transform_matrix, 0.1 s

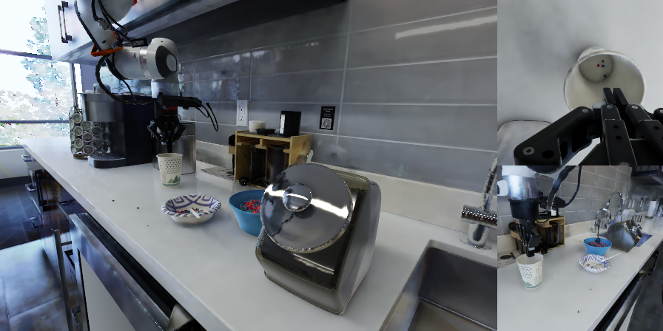R 628 211 135, 1 0 -100, -94 34 -1, 6. Camera -6 -442 280, 86 46 -22, 48 -88 3
matrix: -0.335 -0.942 0.012 0.628 -0.942 0.335 0.002 0.211 -0.006 -0.010 -1.000 0.135; gripper: 0.006

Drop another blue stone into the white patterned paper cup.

matrix: -0.323 -0.947 -0.001 0.632 -0.947 0.323 0.003 0.211 -0.002 0.002 -1.000 0.133; gripper: 0.000
